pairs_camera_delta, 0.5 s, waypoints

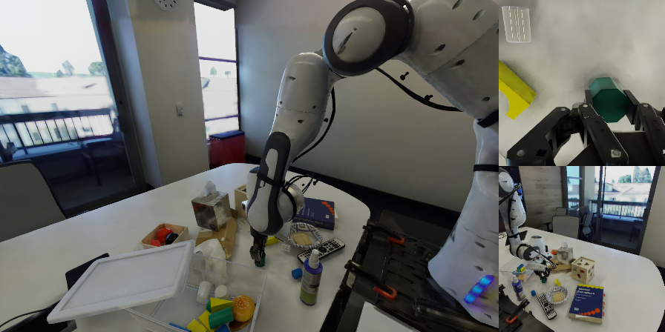R 39 327 720, 2 93 37, -35 35 -87, 39. Camera 603, -2 -93 -37

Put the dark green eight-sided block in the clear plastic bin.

position x=-1 y=-26 z=-11 rotation rx=-0.2 ry=-0.1 rz=+0.0 grip=-38
